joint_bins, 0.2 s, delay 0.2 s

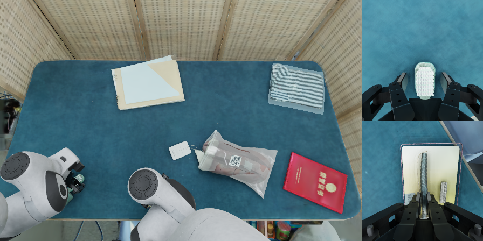R joints 32 17 15 -144 -13 160 132, 304 100 36, 0 0 -100, -88 48 0, 8. L joints 11 8 14 -163 -10 171 23, 311 417 23, 0 1 -100, -55 -83 0, 55. Camera 270 15 871, 36 3 -93, 11 -99 1

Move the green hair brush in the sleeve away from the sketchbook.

128 128 128 128 128 127 127 108 128 106 132 130 149 105 112 165
